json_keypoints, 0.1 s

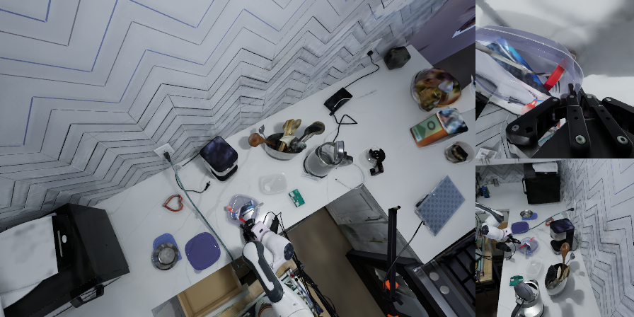R 436 -155 47, 57 24 -78, -66 70 -27, 6. Camera 426 -112 1348, 24 -18 -95, -60 -80 0
{"arm": {"points": [367.6, -183.7, 140.7, 445.2, -164.4, 50.2, 427.8, -145.9, 43.1]}}

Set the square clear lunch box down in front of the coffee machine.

{"arm": {"points": [367.4, -183.5, 142.1, 443.3, -162.1, 51.1, 430.0, -147.8, 45.6]}}
